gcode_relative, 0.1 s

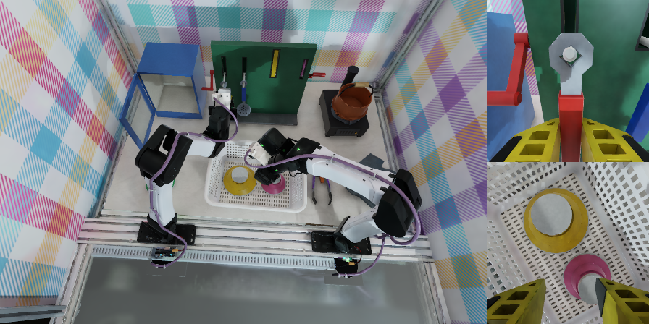R 203 -23 139, 21 35 -91, 87 -50 0, 44. L 491 133 177, 100 1 -8, 1 -100 0, 16. Camera -182 30 944, 46 2 -89, 5 -100 0

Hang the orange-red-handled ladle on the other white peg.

T1 G91 G1 X0.0 Y0.0 Z0.0 A0.0 B0.0 C0.0 S45.3
T2 G91 G1 X2.2 Y0.6 Z-1.2 A0.0 B0.0 C0.0 S0.0
